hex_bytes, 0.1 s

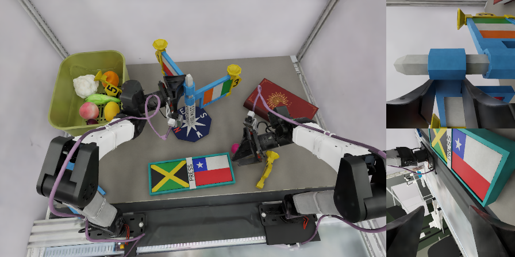R 152 691 224, -88 45 -12, 45 89 6, 70. L -35 559 460, 93 2 37, -1 100 -2, 38. Camera 816, -1 89 45, 100 1 0

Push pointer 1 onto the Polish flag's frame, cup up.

8008008008008008003597FF8237FD80280080BFFF
